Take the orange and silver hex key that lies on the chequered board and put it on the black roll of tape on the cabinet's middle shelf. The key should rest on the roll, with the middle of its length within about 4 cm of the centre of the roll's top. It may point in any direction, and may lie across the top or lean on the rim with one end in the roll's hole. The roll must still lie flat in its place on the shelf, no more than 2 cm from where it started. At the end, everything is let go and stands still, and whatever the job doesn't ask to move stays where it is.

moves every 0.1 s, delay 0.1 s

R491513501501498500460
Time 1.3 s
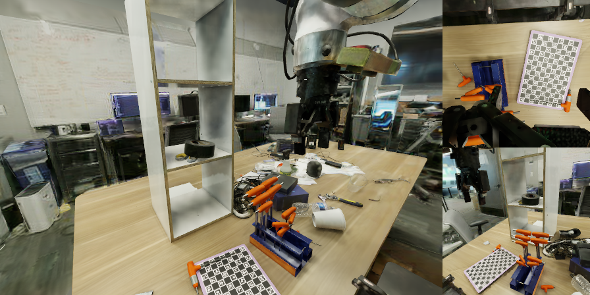C516 R546530347505600493416500446080e612441256

R481526503503496501460
R465546505506491502460
R454561506508487503461
R446569506510482504470
R443572508512480506479
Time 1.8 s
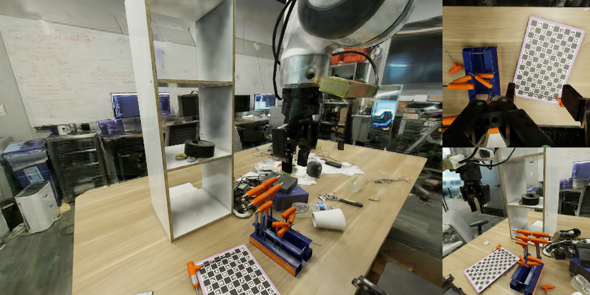C516 R538539349503600499419501441052e610440259

R443570510513478507487
R445567511514477508500
R446564513514476509500
R446562514513475510500
R446563516512475510500
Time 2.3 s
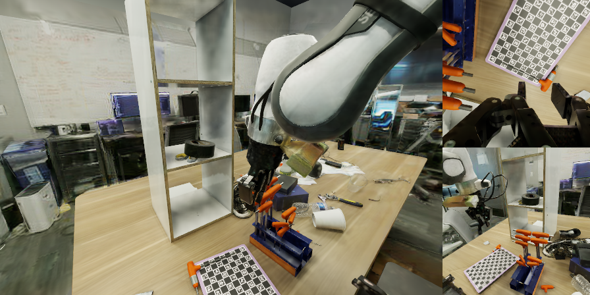C516 R515566352488598517439506421030e593437277

R446565518512475511500
R445570520511476512500
R444574524510477512500
R447578529508480512500
R451581533507482512500
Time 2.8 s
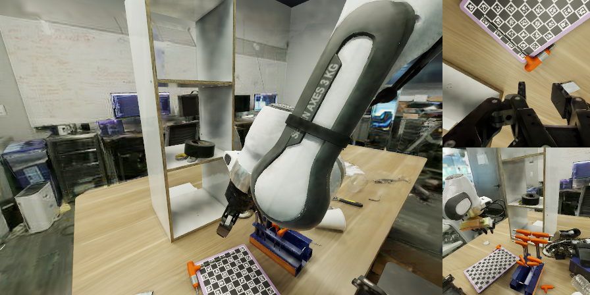C516 R496588357468591525464512408030e572446301

R460576532505485511500
R467571529504488510500
R475556523502492508500
R480542519502495506500
R485523513502496504500
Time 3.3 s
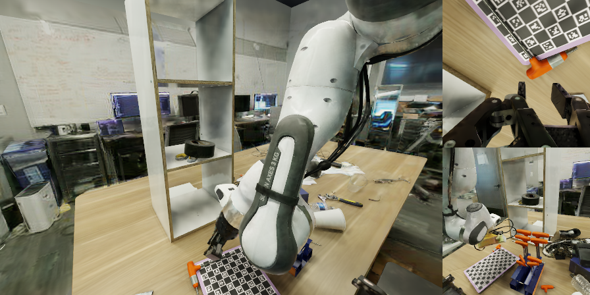C516 R487611365456586524476514404030e560467328

R488510509502497503500
R492501505501498502500
R495497504
R497497502
R498497502
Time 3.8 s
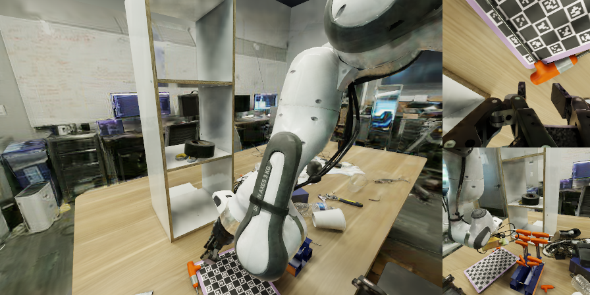C516 R483618368453585524478514404030e558475334

R499498501
hold
hold
hold
hold
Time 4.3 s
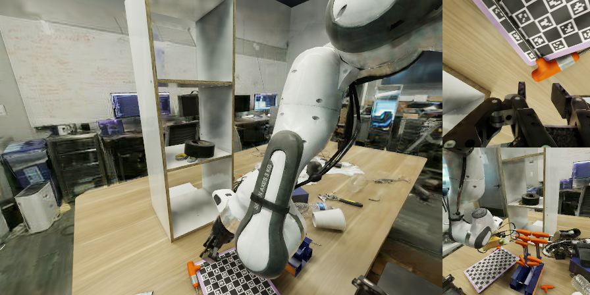C516 R483617368452584523479515403030e559475334

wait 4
R502512505
R503522510
R503532513
R503538515
R501538514
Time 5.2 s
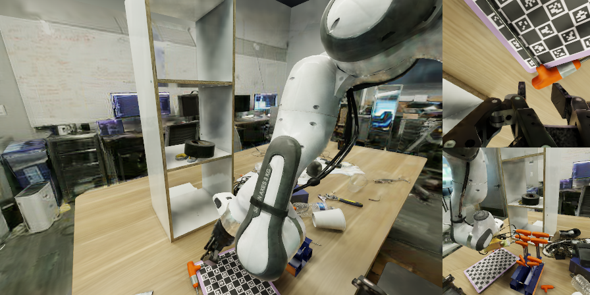C516 R484622369452585522479514403030e559479337

R500534512
R498526509
R498520508
R498512507
R499506506
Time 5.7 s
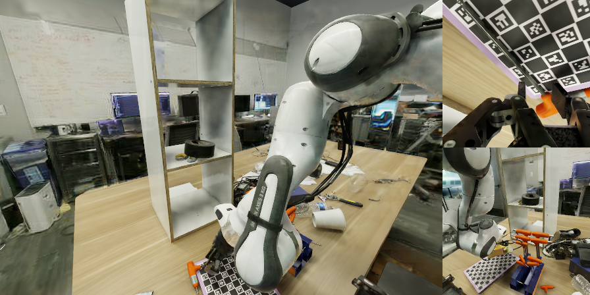C516 R484632371452585522479513403030e558488341

R500502505
R500501505
R501500504
R501500504
R501501503
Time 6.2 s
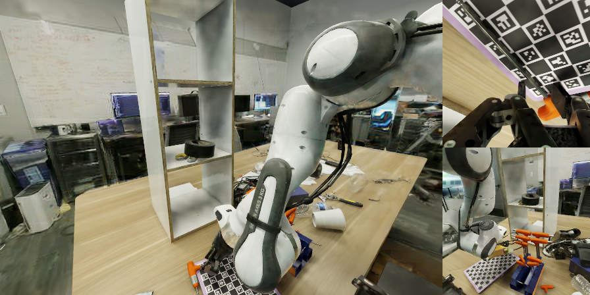C516 R484633372452585522479513403030e557490342

R500501502
hold
hold
hold
hold
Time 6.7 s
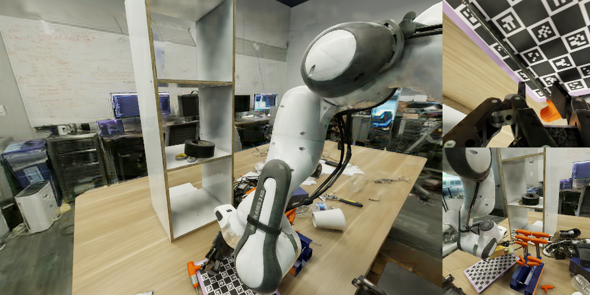C516 R484633372452584523479515403030e557490341

hold
hold
hold
hold
hold
R500500499500500500470
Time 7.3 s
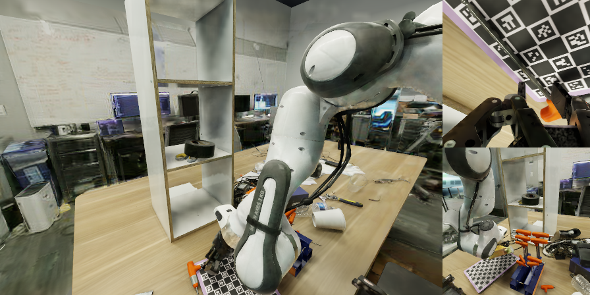C516 R484633372452584523479515403030e556490341

R500500499500500500470
R500500499500500500473
R501500499500500500481
R501501499500500500490
R501501499
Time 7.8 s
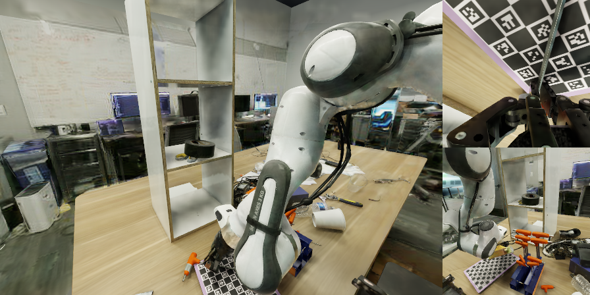C516 R484633372452584523479515403005e556490341

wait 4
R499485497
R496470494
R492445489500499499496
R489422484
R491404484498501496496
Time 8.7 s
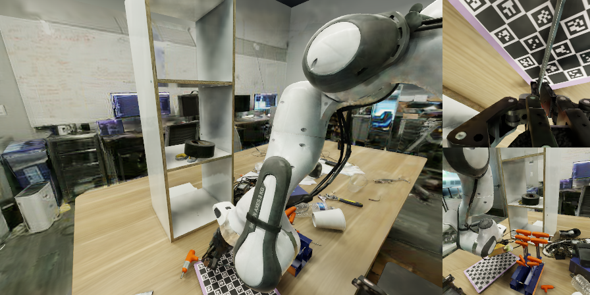C516 R481628372450583524479515403005e557485339

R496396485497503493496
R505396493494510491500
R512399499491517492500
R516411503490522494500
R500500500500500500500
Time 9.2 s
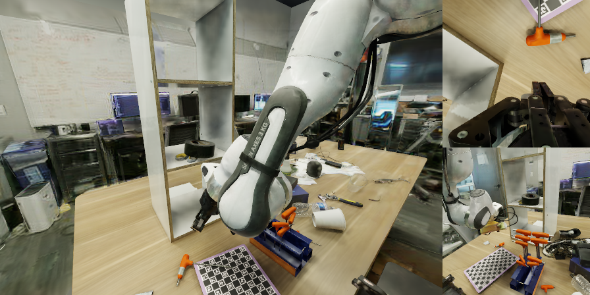C516 R476594373455586525469512406001e562461323

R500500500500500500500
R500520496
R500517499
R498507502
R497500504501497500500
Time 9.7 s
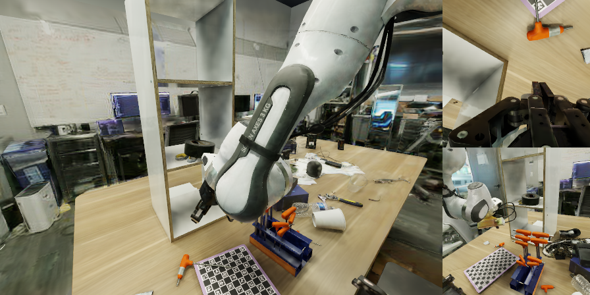C516 R476591373457586525464509407001e565456318

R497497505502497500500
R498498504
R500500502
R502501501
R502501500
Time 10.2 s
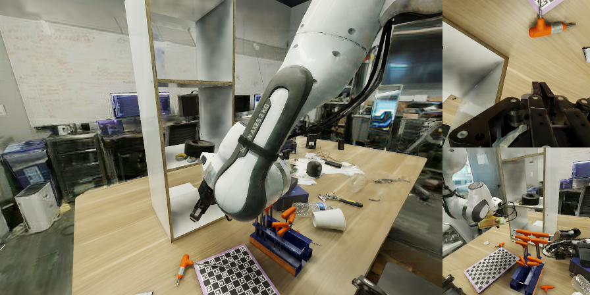C516 R475591374456586526466511406001e564457319

R501501500
hold
hold
hold
hold
R500516498499500500525
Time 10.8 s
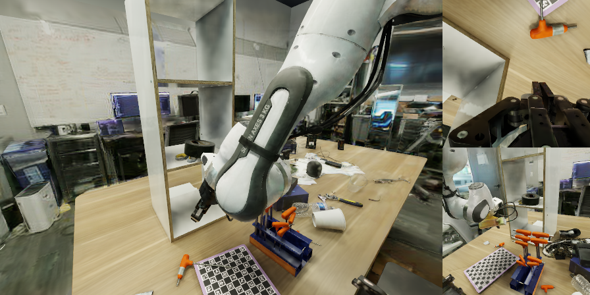C516 R476591374456586526467511406001e564457320

R501533497498501501525
R501554497497501503523
R501570499496501505514
R500576502495501506506
R499576505495502507500
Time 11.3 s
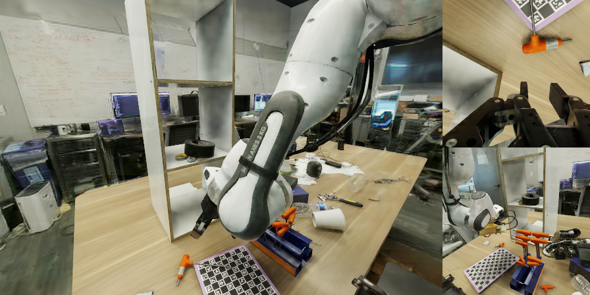C516 R477604371455586523466507406026e562465326

R497567506497502506500
R494558506498502505500
R492546505499501504500
R492537504
R494527505
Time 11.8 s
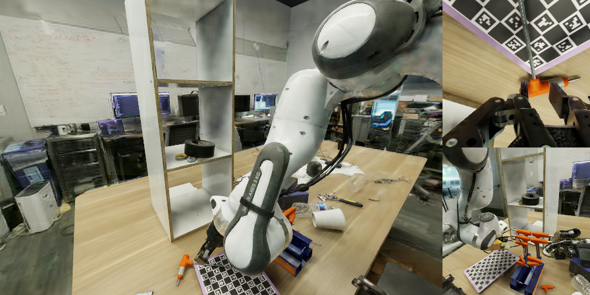C516 R478627372451585519464501407026e559485340

R497521506
R499513505
R500507505
R501503504
R502501503
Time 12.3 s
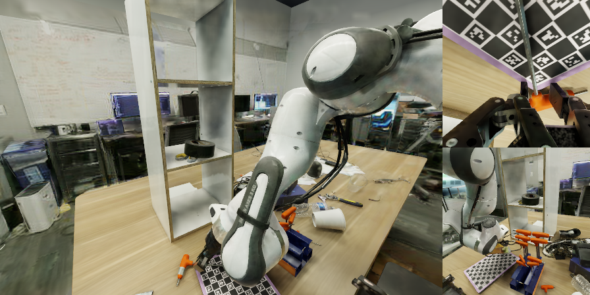C516 R477633372450585519464500407026e558492343

R502501502
R503501502
R503502501
R502502500
hold
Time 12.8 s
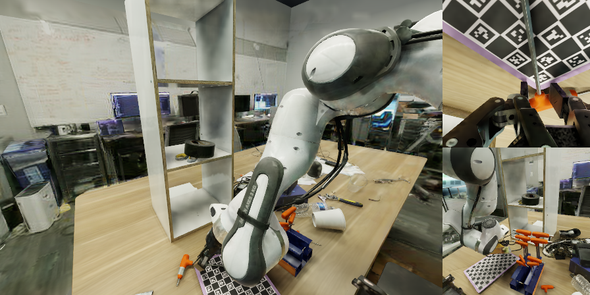C516 R477633373450584520464500407026e558492343

hold
hold
hold
hold
hold
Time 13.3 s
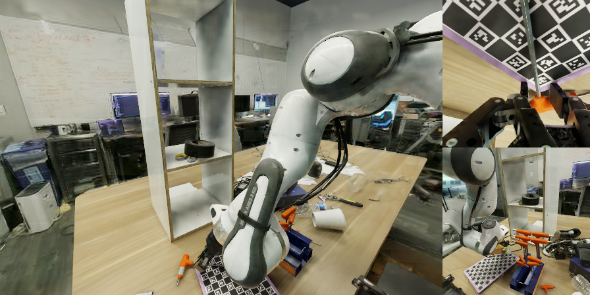C516 R477634373450584520464501407026e558493343

hold
hold
R501499501
R500499501500500500475
R500499501500500500475
R500499501500500500477
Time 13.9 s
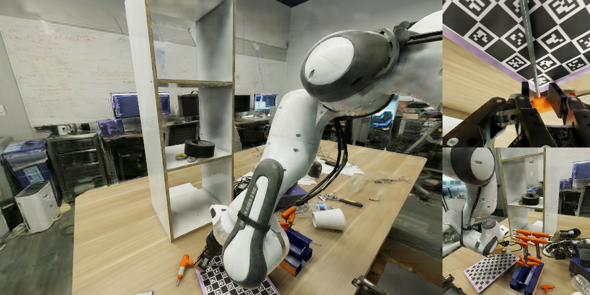C516 R477634373450584520465501406023e557493343

R500499501500500500486
R500500500500500500494
hold
hold
hold
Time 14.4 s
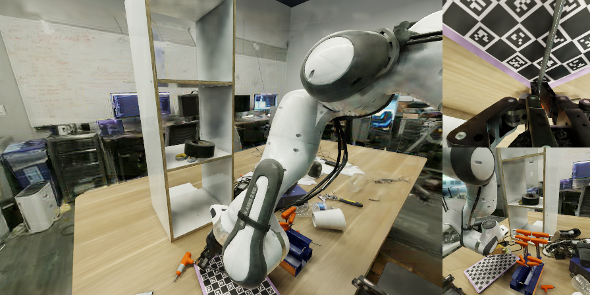C516 R477634373450584520465501406005e557493343

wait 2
R500493500
R500487500
R500487500
R501489499
R502492496
R503495494
R503497494
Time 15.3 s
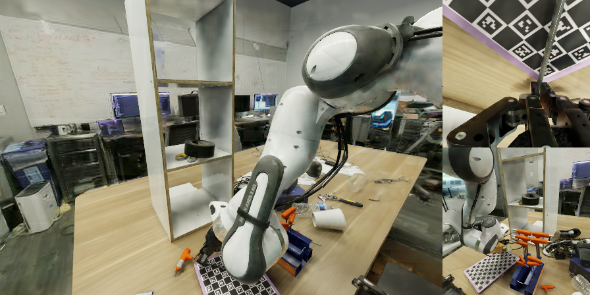C516 R476632375449584521465502406005e558491343

R502498495
R501498497
hold
hold
hold
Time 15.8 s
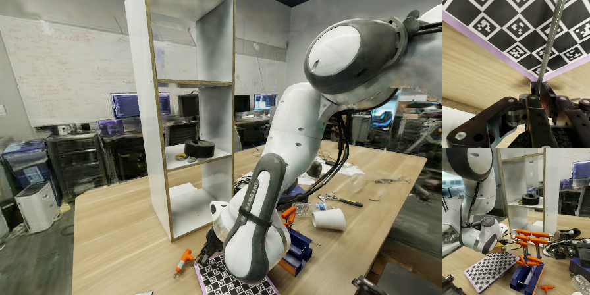C516 R477630373450584520465502406005e558490342

hold
hold
hold
R500485501
R499470501
R500445501500500499496
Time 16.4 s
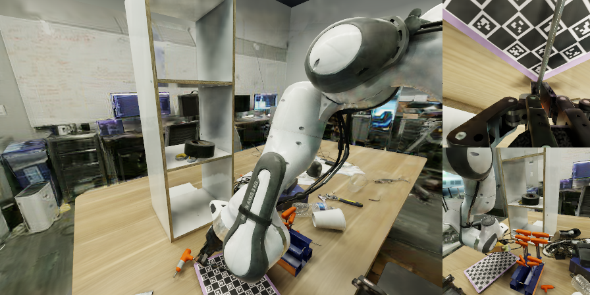C516 R477629373450584520465501407005e559487341

R503424501500500497496
R507409504500501494496
R512401505501501492496
R516401509499508492496
R518403511498515492496
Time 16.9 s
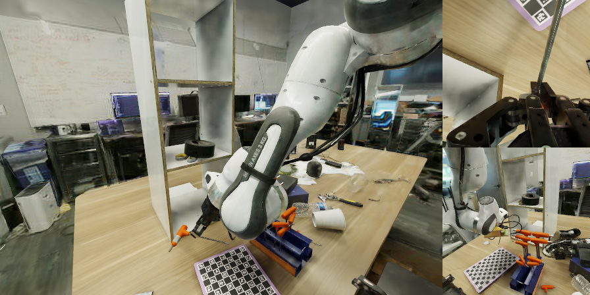C516 R475603376453586520464502407005e565468331

R517415512496521495496
R513425512495525498496
R509437511494527502496
R506446513494528504496
R504452516495529506496
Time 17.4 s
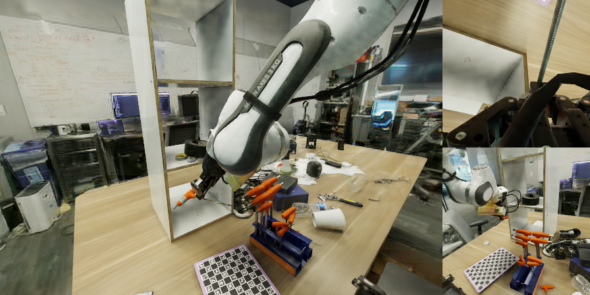C516 R480576382462589525444500417005e572449312

R503455518496529507496
R500456520497529509496
R498456522498528510496
R496455525499528510496
R495455528500528511496
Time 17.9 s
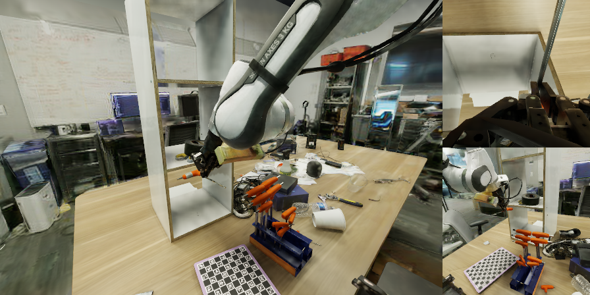C516 R483559388466588534416489446005e575443300

R493454534501528511496
R492453538501527511496
R488454546501525510496
R484455553502523509496
R480465551502516506496
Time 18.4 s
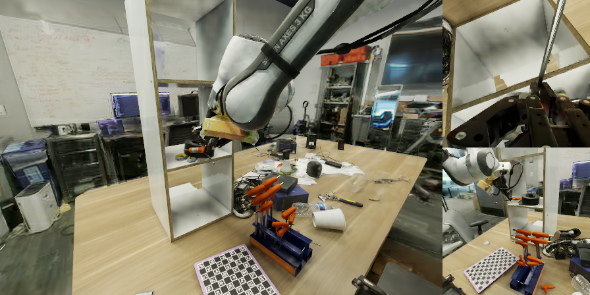C516 R485542401470583546405477479005e577442297

R477476546502509504496
R477490533501504502496
R479500522
R481504514
R483504509
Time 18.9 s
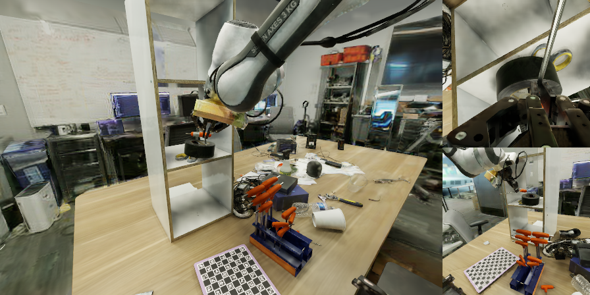C516 R483534412472582551404474490005e576443300

R485502508
R486501507
R487502506
R490502504
R495502502
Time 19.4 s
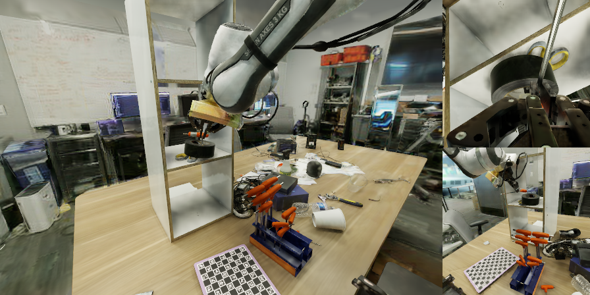C516 R480534413472582551404473490005e574444302

R499501501
R501499500
R502498500
R502498499
R502499498
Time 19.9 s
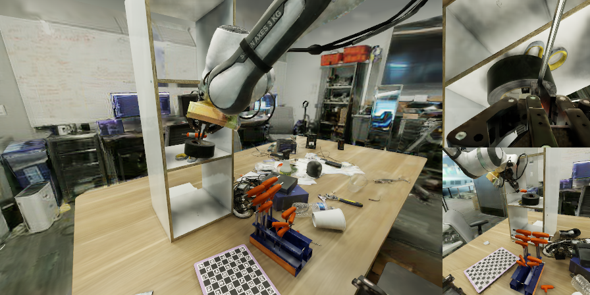C516 R479535414472581551404473490005e572445303

R502499498
R502499498
R502499498
R502499498
R502499498
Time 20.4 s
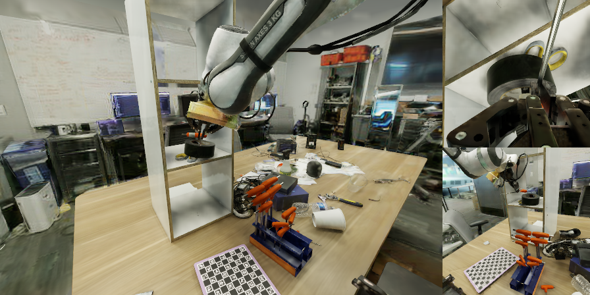C516 R479535414472581551404473489005e572445303

R500502513
R499504528
R497508546
R493513561500500501496
R489519564
R486522561
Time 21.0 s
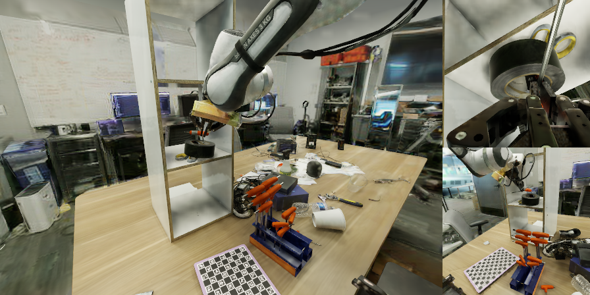C516 R480535424471581551404473489005e570448307

R485524551
R485523542
R487521531
R489518522
R491513515
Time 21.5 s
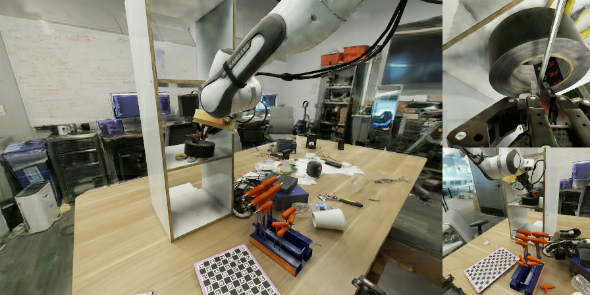C516 R478541439471581551404473489005e565456318

R493508510
R494505507
R495504506
R496505505
R496506505
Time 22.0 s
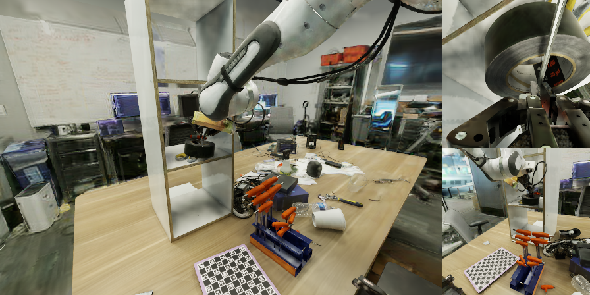C516 R477543440471581551404473489005e563458320

R497506505
R498504504
R499502503
hold
hold
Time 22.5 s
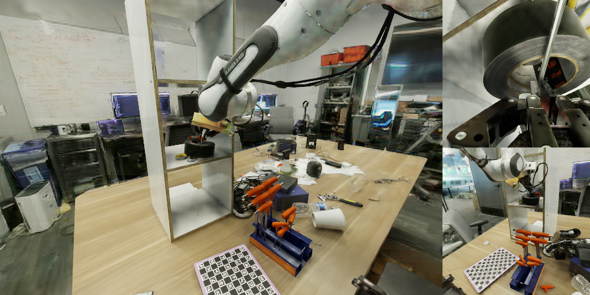C516 R476544442471581550405472489005e563459321

hold
hold
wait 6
R501500498500500500532
R501500498500500500532
R502492490500500500530
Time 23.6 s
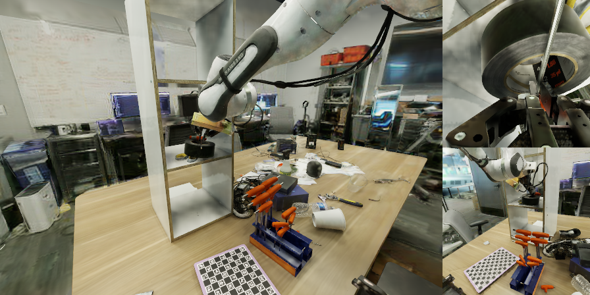C516 R476544442471581550405472489011e563459321

R503484481500500500522
R505475462500500500513
R509469445499500499505
R513469431499501499540
R518471425499502499540
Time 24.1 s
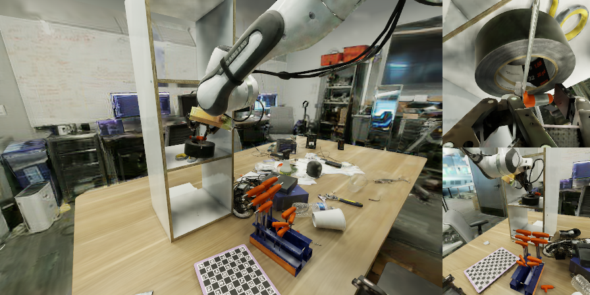C516 R474538434469581550405472487037e565455316

R521478433499503499540
R521485444499503500534
R519492464500503500526
R516497480500503500517
R512500491500503500509
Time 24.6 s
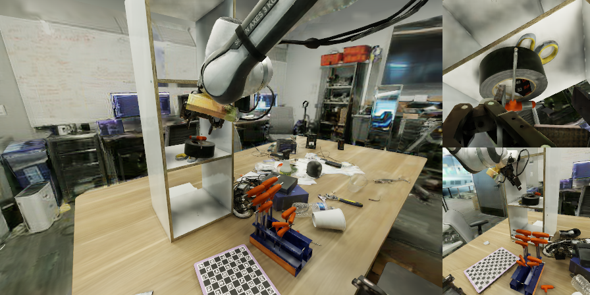C516 R477530415470582549405472487075e573445302

R508501497
R505501498
R504500498
R503499498
R502498499
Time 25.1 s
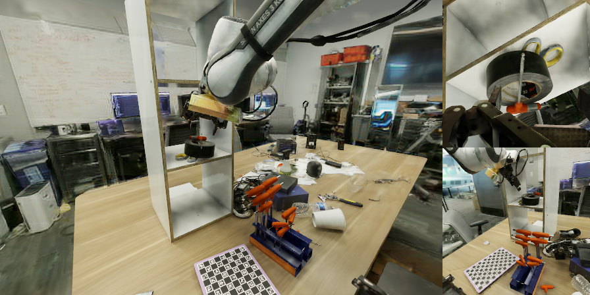C516 R479531413471582549404473489080e574444301

R501498499
R500498500
hold
hold
R498500501
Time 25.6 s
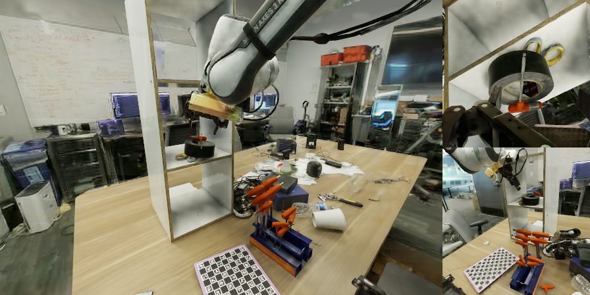C516 R480530413471582550404473490080e575443300

R498501501
R498501501
hold
hold
hold
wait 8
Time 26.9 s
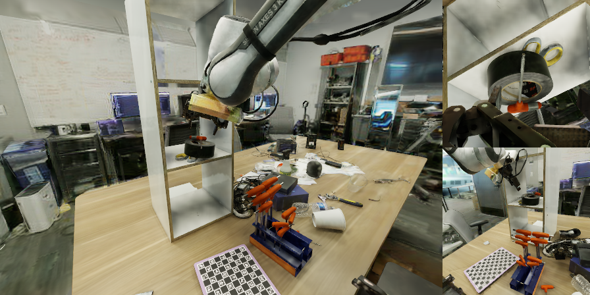C516 R480530413471582550404472489080e575444300

hold
hold
